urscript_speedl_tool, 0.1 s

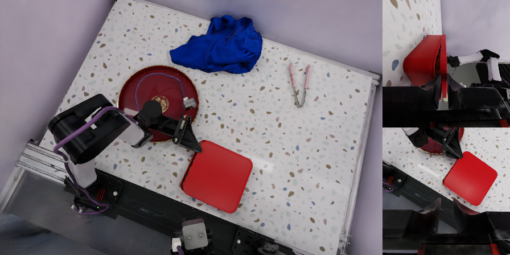R -3 557 -119, -14 57 81, 98 0 17, 32. L 23 681 81, 94 9 -32, 8 -100 -4, 14. Camera 757, 0 98 21, 100 0 0

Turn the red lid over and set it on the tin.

speedl(in_tool([0.000, 0.000, 0.000, 0.00, 0.00, 0.00]), a=5) # right
rq_move(164) # right
speedl(in_tool([0.002, -0.002, -0.003, -0.01, -0.01, 0.03]), a=5) # left
rq_move(255) # left
